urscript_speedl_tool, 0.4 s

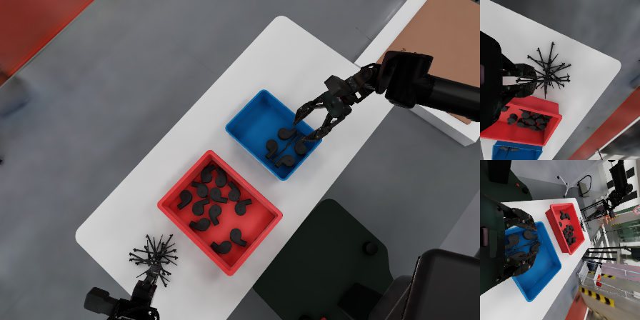R 173 914 307, -68 63 -38, -39 13 91, 55. L -276 996 -114, 0 90 44, 32 -42 85, 5. Camera 1098, -2 97 23, 100 2 0

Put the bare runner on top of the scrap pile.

speedl(in_tool([-0.108, 0.026, 0.059, 0.04, -0.22, -0.40]), a=5) # right
rq_move(106) # right
speedl(in_tool([-0.008, -0.031, 0.061, -0.01, 0.00, 0.00]), a=5) # left
rq_move(255) # left
